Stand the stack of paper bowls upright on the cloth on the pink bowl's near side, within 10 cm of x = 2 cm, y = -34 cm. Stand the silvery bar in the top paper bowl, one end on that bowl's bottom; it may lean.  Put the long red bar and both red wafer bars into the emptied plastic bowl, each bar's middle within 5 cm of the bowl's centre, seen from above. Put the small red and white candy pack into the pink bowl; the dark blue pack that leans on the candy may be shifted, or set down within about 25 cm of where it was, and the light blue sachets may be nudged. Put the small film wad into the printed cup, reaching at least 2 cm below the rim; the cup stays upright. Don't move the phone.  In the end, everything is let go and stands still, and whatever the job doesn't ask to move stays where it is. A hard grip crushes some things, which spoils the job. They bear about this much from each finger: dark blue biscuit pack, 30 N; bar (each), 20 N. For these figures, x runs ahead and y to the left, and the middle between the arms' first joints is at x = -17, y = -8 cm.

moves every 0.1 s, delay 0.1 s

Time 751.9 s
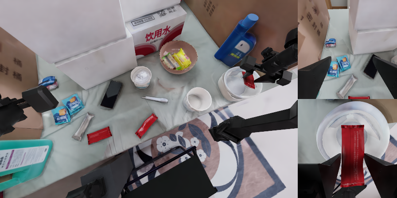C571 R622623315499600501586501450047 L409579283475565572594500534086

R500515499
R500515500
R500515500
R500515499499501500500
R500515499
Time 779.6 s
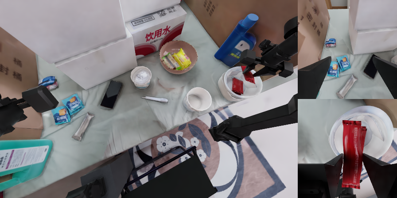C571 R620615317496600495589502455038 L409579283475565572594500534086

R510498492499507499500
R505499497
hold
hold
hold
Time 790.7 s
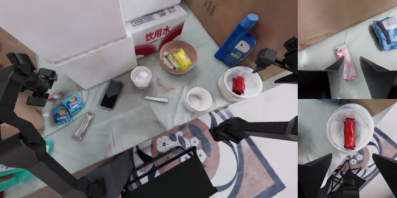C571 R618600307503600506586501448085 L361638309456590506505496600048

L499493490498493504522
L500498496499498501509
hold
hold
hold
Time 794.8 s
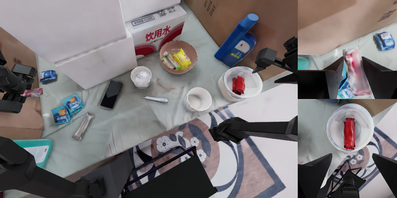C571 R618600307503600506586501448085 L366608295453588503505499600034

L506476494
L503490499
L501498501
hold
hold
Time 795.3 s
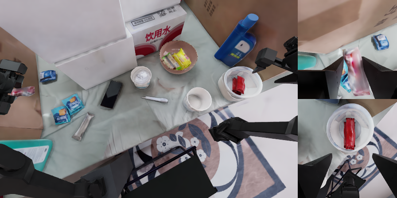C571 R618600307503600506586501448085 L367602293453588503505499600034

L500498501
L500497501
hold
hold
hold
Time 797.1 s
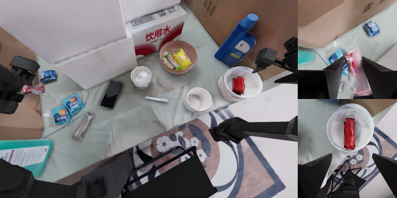C571 R618600307503600506586501448085 L384599295460590515526495596034

L581496492503533493500
L581500485503533494500
L576503479503532495500
L567506476503530495500
L556507475502526496500
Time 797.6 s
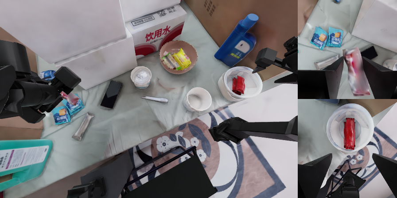C571 R618600307503600506586501448085 L426597287489592537575483564034

L541506479502520497500
L524504487501512498500
L509502495501505499500
L502501499
hold
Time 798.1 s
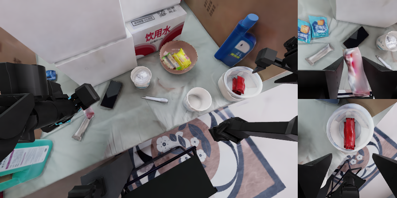C571 R618600307503600506586501448085 L437599281499591540585479548034

hold
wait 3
L501500504
L505498517503504501500
L513495537507508502500
L522493555511513503500
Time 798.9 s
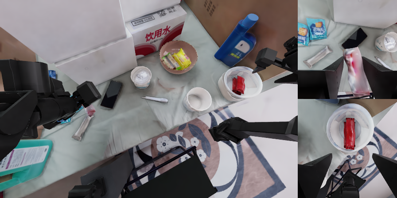C571 R618600307503600506586501448085 L440598287500590544588479543034

L532492568514516504500
L543493578516519505500
L555495583518521505500
L566498583520522505500
L578501580521522505500
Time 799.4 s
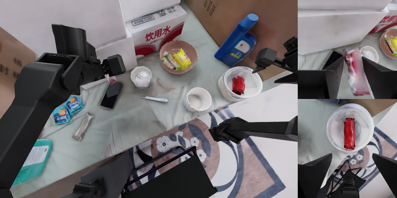C571 R618600307503600506586501448085 L464597325513574566597478506034

L586505572522522505500
L591508561523521504500
L593510548522520503500
L590513535521518503500
L583514523519516502500
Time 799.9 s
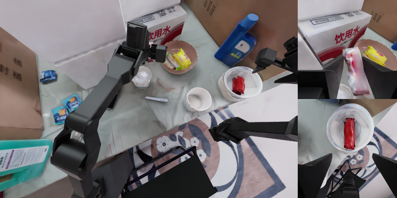C571 R618600307503600506586501448085 L510604353536548580593489464034

L574514513517513501500
L560513506514510500500
L544509501511508500500
L525505500507505500500
L509502500503502500500
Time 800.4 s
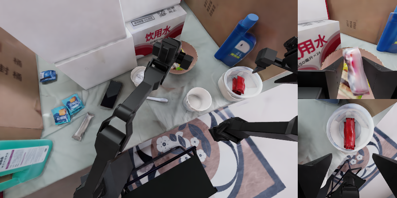C571 R618600307503600506586501448085 L537610355551531581585500447034

hold
hold
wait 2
L501505501
L502510503
L502514503
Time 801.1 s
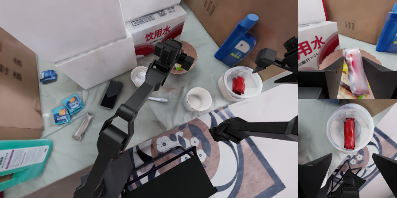C571 R618600307503600506586501448085 L538612356551530581585500447034

L502515503
L502515503
L502515503
L502515503
L502513503
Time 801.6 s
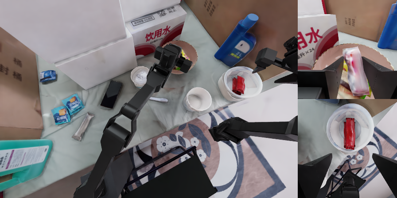C571 R618600307503600506586501448085 L538619357551530581585500447034

L502510502
L501506502
L500503501500500500518
L501500500500500500518
L500502500499500501510
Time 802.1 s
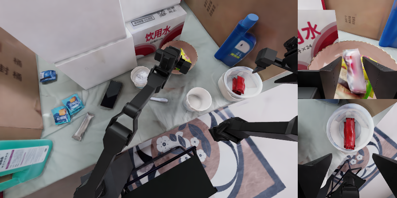C571 R618600307503600506586501448085 L539622357551530581585500447055

hold
hold
hold
hold
L500488499501500499500
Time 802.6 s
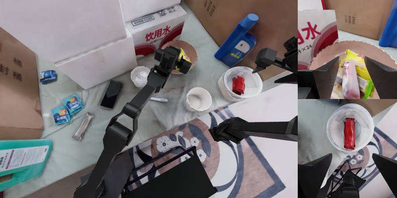C571 R618600307503600506586501448085 L539622357551530581585500447051

L500472498502500498500
L494457492502500499511
L491448485501500500511
L488447482501500500514
L489445480502500499507
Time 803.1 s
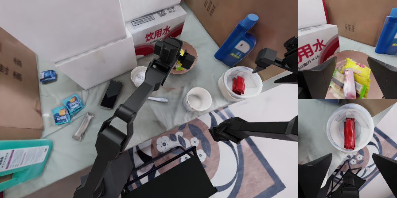C571 R618600307503600506586501448085 L536602353551528581585500447066

L488447481502500499514
L489447480502500499507
L490454483502500499512
L491459486502500499505
L495478493
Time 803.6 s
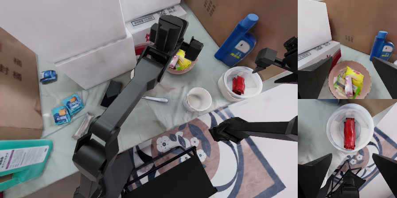C571 R618600307503600506586501448085 L531577345552524582585500447086

L498492498
hold
hold
hold
hold
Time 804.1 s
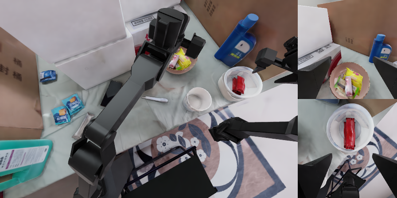C571 R618600307503600506586501448085 L531575345552523582585500447086

L495502501499499501500
L486507503498498503500
L472515505495496507500
L458522506492494511500
L443528505488492514500
L432534500485491516500
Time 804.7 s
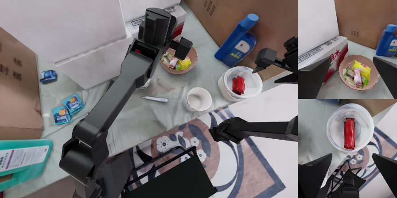C571 R618600307503600506586501448085 L515583347542539582588507452086

L422538493483491517500
L415540484480491518500
L411541474478492518500
L409540462475492517500
L410537450473493516500
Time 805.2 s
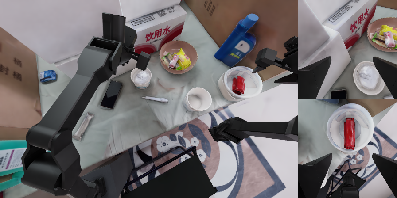C571 R618600307503600506586501448085 L472602338513574566590520460086

L416533440472494514500
L423529431472495511500
L432524425472496508500
L442518422472496505500
L453512422473497503500
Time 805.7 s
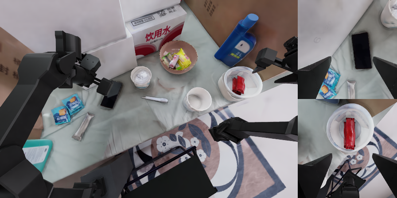C571 R618600307503600506586501448085 L433614304493597524589517459086

L463507425475498501500
L473504431478498499500
L480501440482498498500
L487499452485499497500
L492498465489500497500
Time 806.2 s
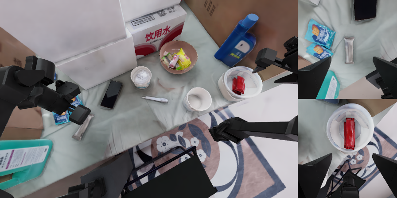C571 R618600307503600506586501448085 L419615272494599489591501458086

L496499479494500498500
L499500491
L500500498
hold
hold
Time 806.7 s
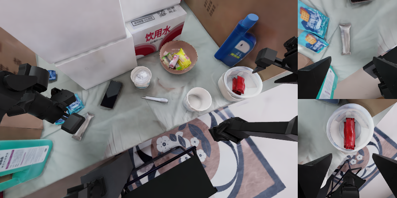C571 R618600307503600506586501448085 L418614267495599483591497458086

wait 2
L500506501
L499511502
L498515503500500500495
L498515503500500500495
L498515502500499500495
L499515502
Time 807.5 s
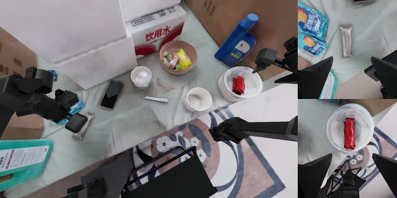C571 R618600307503600506586501448085 L417621268495599484591497459080

L499515502500500500495
L499515502
L498515502499500500495
L498515503
L498515502500500500495
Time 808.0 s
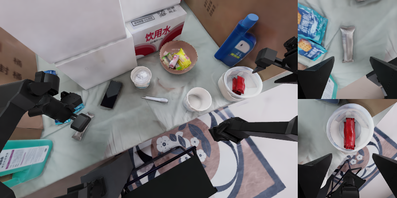C571 R618600307503600506586501448085 L416628269495598483591497459070

L499515502
L498515502
L498515503
L499515502499499500495
L499515502499499500495
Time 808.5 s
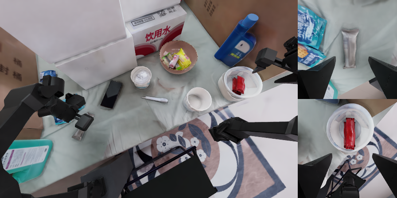C571 R618600307503600506586501448085 L416635270495598483591497459065

L499515502500500500495
L498515502
L499515501
L499515501
L499515500
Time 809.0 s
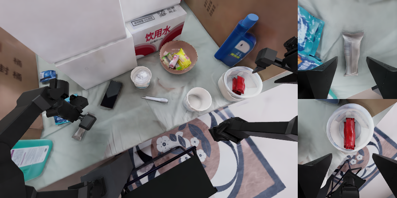C571 R618600307503600506586501448085 L415642271495598483592497460059

L499514500
L500511499
L500508499
L500504499499500500495
L500502500499500500495
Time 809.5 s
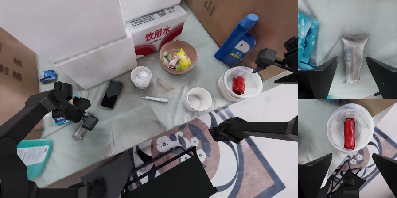C571 R618600307503600506586501448085 L415647271495598483591497460057

L500500500500500500495
L500500500500500500495
L501500500500500500495
L501500500500500500495
L500501500500500500495
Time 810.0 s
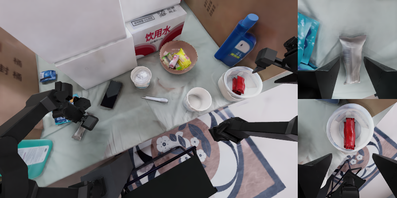C571 R618600307503600506586501448085 L415647271495598483591497459043

L500500499500500500495
L500500500500500500495
L500500500500500500495
L500500500500500500495
L500500501500500500495
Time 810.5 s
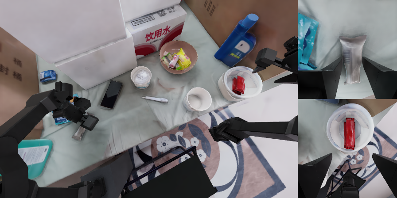C571 R618600307503600506586501448085 L415647271495598483591497459038

L500500500500500500495
L500488499500500500508
L500477499
L503463493
L505457487
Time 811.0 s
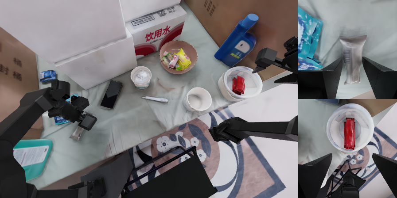C571 R618600307503600506586501448085 L415639270495599483591498459038

L505460486
L505466487
L503482493
L501493498
hold
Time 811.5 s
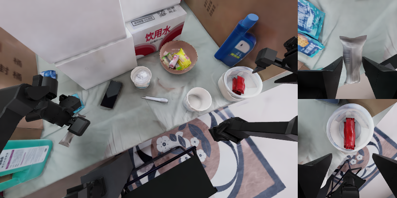C571 R618600307503600506586501448085 L417626265495598483591497459038

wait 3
L502500505502500500500
L508500519505502501500
L517499538510504502500
L530496555516506503500
L545493568520507502500
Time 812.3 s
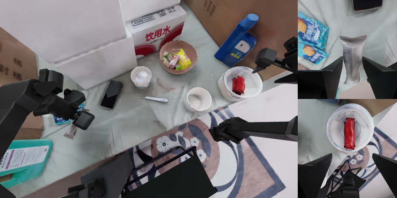C571 R618600307503600506586501448085 L423626278492600496589505455038

L564489577524509499500
L583484579526510496500
L604478574528512492500
L622472564528513487500
L636466548526514483500
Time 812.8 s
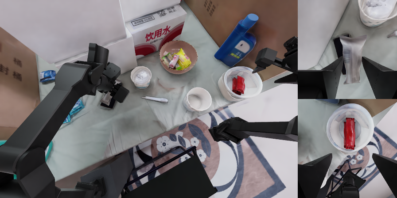C571 R618600307503600506586501448085 L462619311502593536582519447038

L645461528524515480500
L646458507521515477500
L641457487517516476500
L628459472513516477500
L610461463510514479500
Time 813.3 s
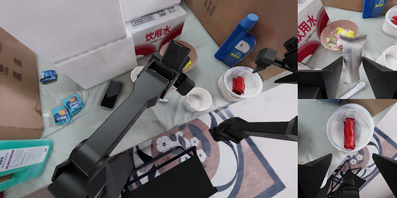C571 R618600307503600506586501448085 L539599314549564559571509431038

L587468462507512482500
L563476467504509486500
L536486479502505491500
L513494491501502496500
L502499498
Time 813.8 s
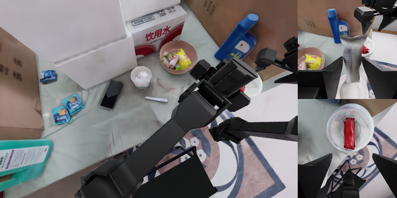C571 R618600307503600506586501448085 L567589301569547555563500422038

hold
hold
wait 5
L501505501
L501512501
L500515502
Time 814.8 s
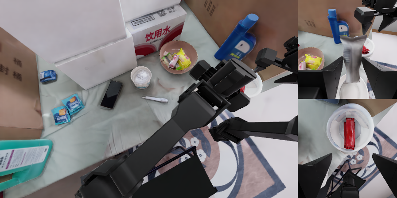C571 R618600307503600506586501448085 L567591301568547556563500422038

L500516502
L501516501
L501517501
L500517502
L500516502
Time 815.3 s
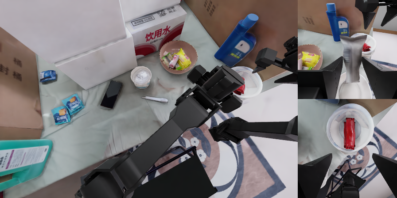C571 R618600307503600506586501448085 L567598301569547556563500422038

L500516502
L501516501
L500516501
L500516501
L500516502
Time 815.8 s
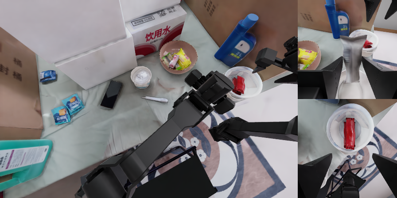C571 R618600307503600506586501448085 L567606302569547556563500422038

L501517501
L500517501
L500515501
L500515501
L500516501
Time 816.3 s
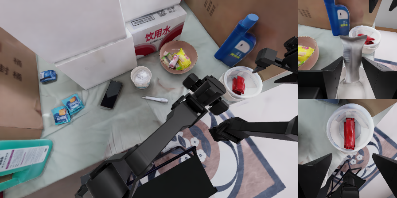C571 R618600307503600506586501448085 L567613302569547556563500422038

L500515500
L500515500
L500512499
L500508499
L500505500500499500533
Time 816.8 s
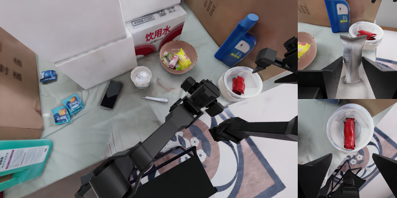C571 R618600307503600506586501448085 L567618302569547556563500422038

L500503500499499500533
L500502500499500500520
hold
hold
hold
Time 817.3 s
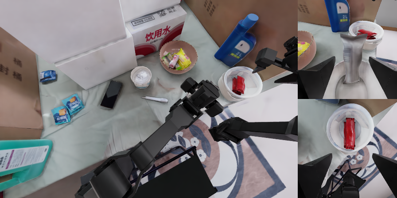C571 R618600307503600506586501448085 L567619302568547556563500422070

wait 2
L499488500
L499477499
L494463495500500500507
L489457491501500500507
L486454488500500500510
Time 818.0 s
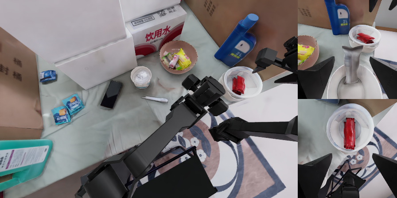C571 R618600307503600506586501448085 L565607300568548556563500422078

L486453488500500500505
L488459489500500500507
L490466491
L495482495
L498494498
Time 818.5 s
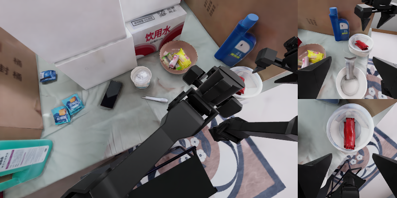C571 R618600307503600506586501448085 L560589296568547556563500422085

hold
hold
hold
hold
hold
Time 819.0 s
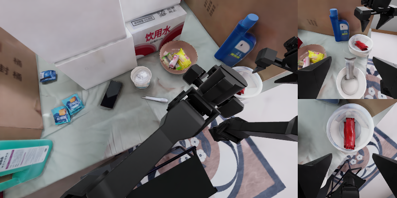C571 R618600307503600506586501448085 L560589296568547556563500422085

hold
hold
hold
hold
hold
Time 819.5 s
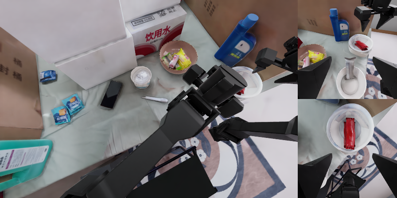C571 R618600307503600506586501448085 L560589296568547556563500422085

hold
hold
hold
hold
hold
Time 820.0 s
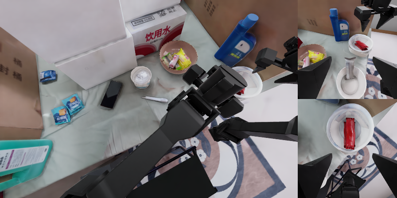C571 R618600307503600506586501448085 L560589296568547556563500422085

done
